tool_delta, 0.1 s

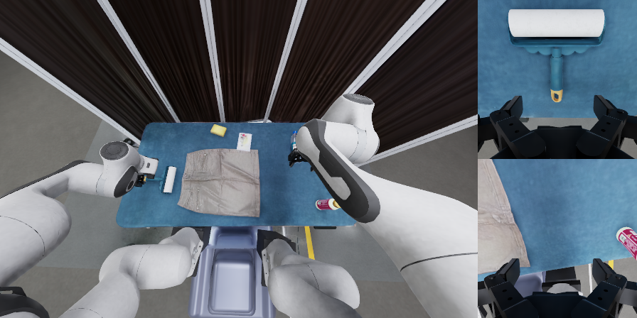R 284 587 180, -5 97 -25, 98 0 -21, 85. L -478 715 178, -30 95 1, -4 0 -100, 84. Camera 874, 1 94 35, 100 -1 0

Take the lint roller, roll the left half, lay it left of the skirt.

R500500500500500500501 L498500498500500500501
